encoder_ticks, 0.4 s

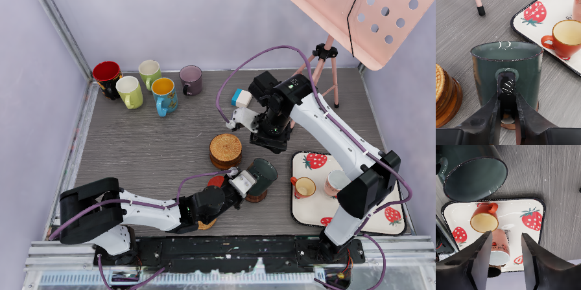R joints 35 98 102 -87 -4 -44, 255 -140 209, 7 14 -99, 98 -18 4, 33. L joints -74 87 30 46 -24 2, 178 -68 126, 64 -75 -19, -77 -63 -11, 14. Camera -172 10 951, 50 2 -86, -1 -100 -2
2446,3158,3212,1058,2006,1548,33,1203,3039,2389,2567,1772,2073,14

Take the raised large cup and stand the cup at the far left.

2446,3158,3212,1058,2006,1548,75,1217,2984,2360,2513,1795,2076,0
